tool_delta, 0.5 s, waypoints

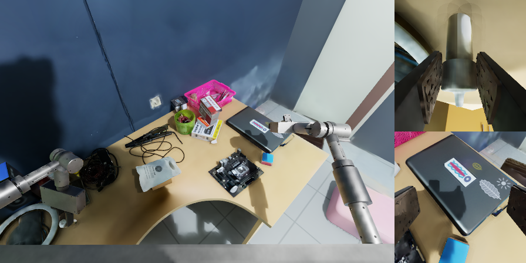R 394 646 645, 0 68 73, 100 0 1, 78. L -526 786 256, -17 89 -42, 97 7 -25, 28. Base. Camera 862, 0 73 69, 100 0 0

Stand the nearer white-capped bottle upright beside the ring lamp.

L496506502500465519489 B500500500
